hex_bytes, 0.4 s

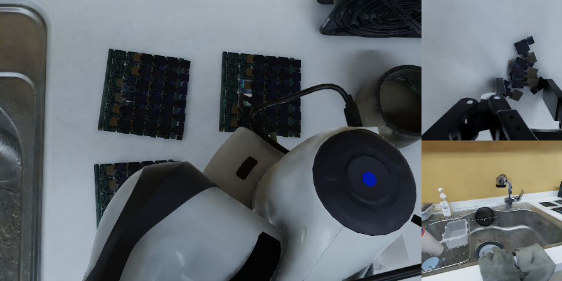R 137 682 55, 0 100 -1, 12 -1 -99, 41. Camera 699, 12 97 23, 99 -12 0

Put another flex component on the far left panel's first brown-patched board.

8008037FD8008008008A8
